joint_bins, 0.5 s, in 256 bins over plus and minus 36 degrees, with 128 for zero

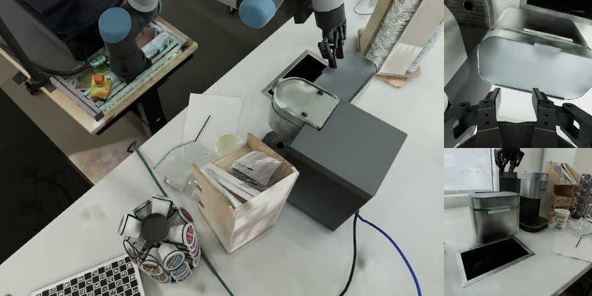R joints -169 -68 70 -120 -97 179, 721 245 320, 48 -3 -88, -15 98 -12, 40. Camera 935 -486 1105, -30 35 -89, 75 66 1

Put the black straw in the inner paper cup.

115 95 196 122 127 45 119
